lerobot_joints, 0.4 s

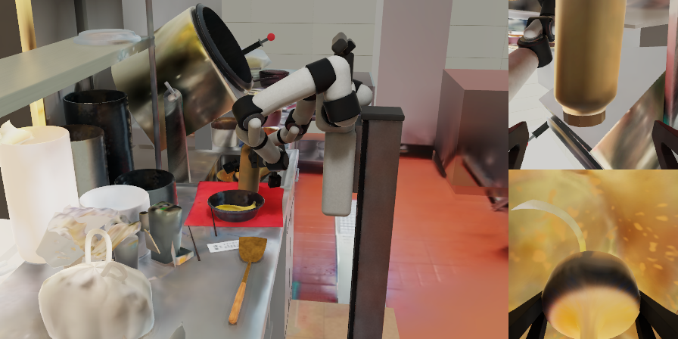R joints -14 35 12 -42 -45 7 -30, 405 -630 69, 35 -39 -85, 55 -64 53, 60. L joints -71 7 -121 -106 -120 32 -49, 258 -217 317, 52 -82 -25, 85 53 0, 89. Camera 23 1727 978, 13 -93 -34, -99 -13 0
{"right_j1.pos": -13.6, "right_j2.pos": 34.6, "right_j3.pos": 12.4, "right_j4.pos": -42.0, "right_j5.pos": -45.3, "right_j6.pos": 7.0, "right_j7.pos": -30.2, "right_grip.pos": 66, "left_j1.pos": -70.5, "left_j2.pos": 6.8, "left_j3.pos": -120.6, "left_j4.pos": -106.1, "left_j5.pos": -120.4, "left_j6.pos": 32.2, "left_j7.pos": -49.3, "left_grip.pos": 99}

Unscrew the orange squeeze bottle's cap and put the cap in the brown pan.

{"right_j1.pos": -13.2, "right_j2.pos": 34.6, "right_j3.pos": 13.0, "right_j4.pos": -42.2, "right_j5.pos": -45.8, "right_j6.pos": 5.9, "right_j7.pos": -30.4, "right_grip.pos": 50, "left_j1.pos": -70.5, "left_j2.pos": 6.8, "left_j3.pos": -120.6, "left_j4.pos": -106.1, "left_j5.pos": -120.4, "left_j6.pos": 32.2, "left_j7.pos": -49.3, "left_grip.pos": 99}
